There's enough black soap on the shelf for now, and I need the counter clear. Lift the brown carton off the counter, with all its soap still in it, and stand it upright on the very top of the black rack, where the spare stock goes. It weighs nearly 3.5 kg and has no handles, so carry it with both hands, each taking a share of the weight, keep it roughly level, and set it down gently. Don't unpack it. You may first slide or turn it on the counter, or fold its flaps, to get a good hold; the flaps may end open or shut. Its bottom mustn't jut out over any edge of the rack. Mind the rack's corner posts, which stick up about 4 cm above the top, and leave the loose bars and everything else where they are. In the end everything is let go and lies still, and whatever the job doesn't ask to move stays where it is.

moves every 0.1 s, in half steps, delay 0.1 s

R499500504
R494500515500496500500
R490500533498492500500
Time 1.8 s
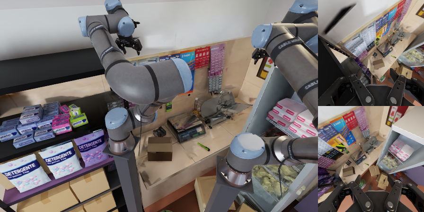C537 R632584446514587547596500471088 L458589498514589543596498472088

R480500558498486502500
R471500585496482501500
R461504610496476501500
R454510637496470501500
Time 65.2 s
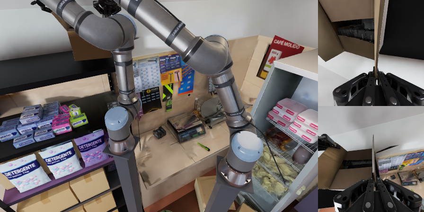C537 R429537485464572559592516536004 L363537508511580559413537466005

R481512489500502500497 L484510496
R483514492 L484510496
R485514492 L486510496503502496496
R485514492 L488510496
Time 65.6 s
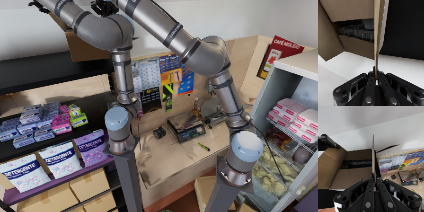C537 R427538484465572560592516535004 L361538507511580559414537466005

R489514494 L490512497
R491514495 L492512499
R490516497 L494512499
R492514497 L494512499
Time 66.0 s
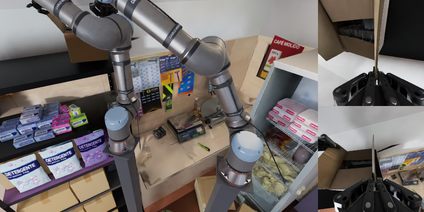C537 R426540483465572560592516535004 L359539506512580559414538467005

R494512497 L496512501
R496508497 L498510502
R496506497 L500508502
R498506498 L500506502
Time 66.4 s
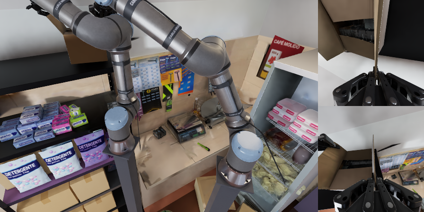C537 R425541483465572560592516535004 L359541506513580559414538467005

R498506498 L500506502
R498506498 L502506502
R498506498 L502506502
R499506496 L502506500
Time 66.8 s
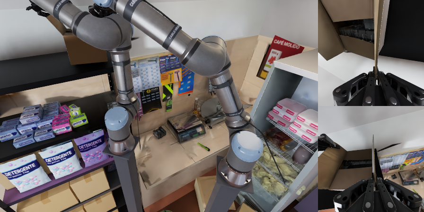C537 R425542483465572560592516535004 L358542506513580559414538467005

R499506496 L500506498
R499506494 L500504498
R499506494 L500504498
R499506494 L500504498
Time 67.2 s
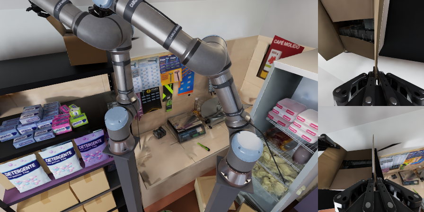C537 R424543482465572560592516535004 L358542506513580559414538467005

R499506494 L500504498
R501504496
R501504496
hold
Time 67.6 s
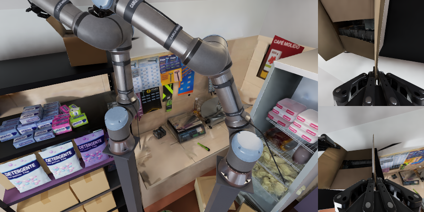C537 R424543482465572560592516535004 L358543505513580559414538467005

hold
hold
hold
hold
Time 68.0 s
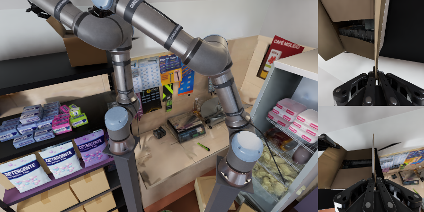C537 R424544481465572560592516535004 L358543505513579560414539467005

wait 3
L500502498502500498496
R500502498 L501502496
R500502498 L501504494
R499504496502500500497 L499504494
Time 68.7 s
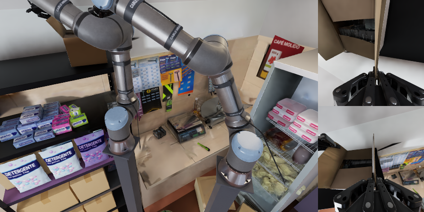C537 R424544481465572560592515535004 L358543505513579560414540468005

R499504496 L499504494502500498496
R499504496504502501497 L499504494
R499506496 L499504494504500499496
R499506496 L499506494
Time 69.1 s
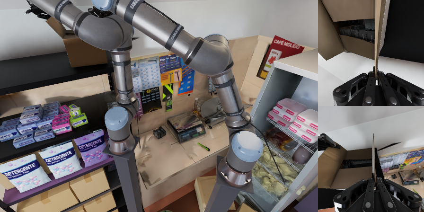C537 R424544480465572560592515535004 L358543505514578561414540468005

R499506496504500501497 L499506494
R499506496 L499506494
R499506496 L499506494504500501496
R498504498 L499504496
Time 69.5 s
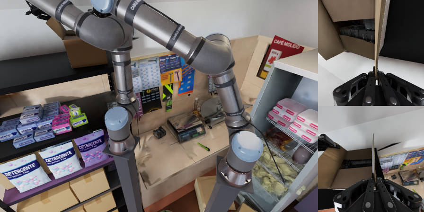C537 R424545480465571561592515535004 L358544504514577562414541468005

R498504498 L501502496
hold
hold
hold
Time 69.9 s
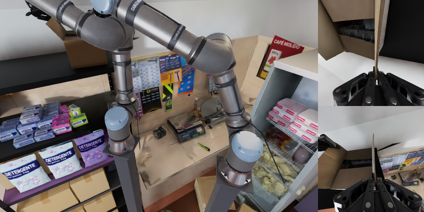C537 R424545479465571562592515535004 L358544503514576563414541469005

hold
hold
hold
R498500500502500500523 L500502500498500498522
R498500500502500500523 L500502500498500498522
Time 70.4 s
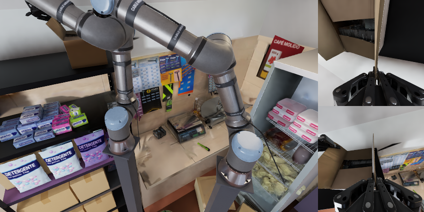C537 R424545479465570562592515535004 L358544503514576564414541469005

R500500500502500500540 L500500500498500498540
R500500500500500498540 L500500500500500500540
R504496499500500498540 L501494492500500500540
R506490499500500498540 L504488482500498502540
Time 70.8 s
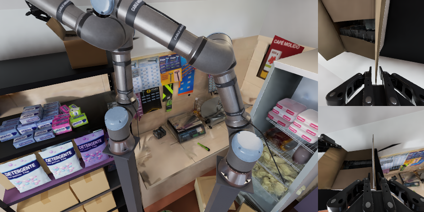C537 R424544479465570563592515536034 L358544503514576563414541469033

R508482499500500500540 L507480475500498502540
R508478497500500500540 L510474471502498502540
R508474497500498500534 L512470469501498504533
R510472497500498500523 L512468467501498504522
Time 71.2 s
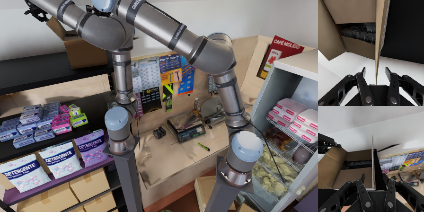C537 R425542479465569563592515536077 L359542500513576563414541468078

R510472497500498500510 L512466467501498504510
R510474497500498500505 L512468467
R510472497 L513468465501498504500
R510472499 L513466465
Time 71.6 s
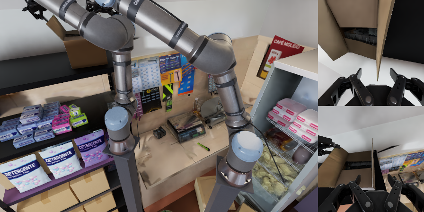C537 R426538479464569563592515537088 L360538496511576564414540468088

R510472499 L513466465501496504500
R510472499 L512466467
R510472499500500502500 L512466467
R510472499 L513466465501498504500
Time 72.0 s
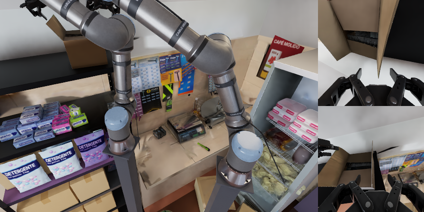C537 R427534478464569563592515537088 L362534493510576564414539467088

R510474499 L512470467
R508482499 L509476475
R506490501 L506484485
R504496501 L503490490
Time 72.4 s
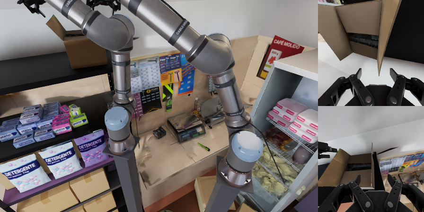C537 R429531478463569563592516537088 L363531489508576564414538467088

L501494496
hold
hold
hold
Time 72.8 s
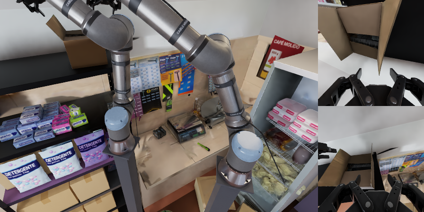C537 R429530478463569563592516537088 L363530488508576565414538467088

hold
hold
hold
hold
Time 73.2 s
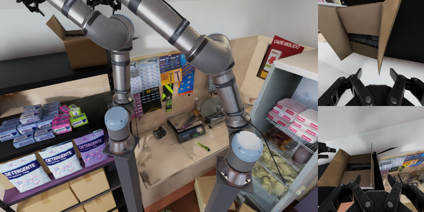C537 R429531478463569562592516537088 L363530488508576565414538467088

hold
hold
hold
hold
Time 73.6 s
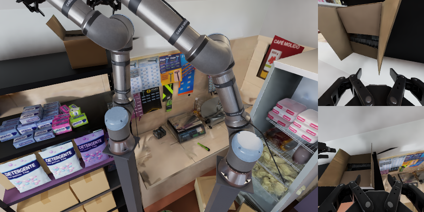C537 R429531478463569562592516537088 L363530488508576565413537467088

hold
hold
hold
hold
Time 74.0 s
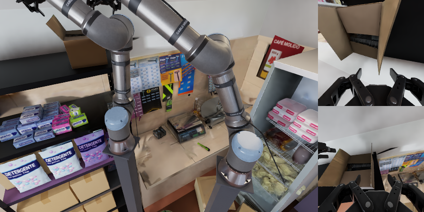C537 R429531478463569562592516537088 L363530488508576565413537467088

done
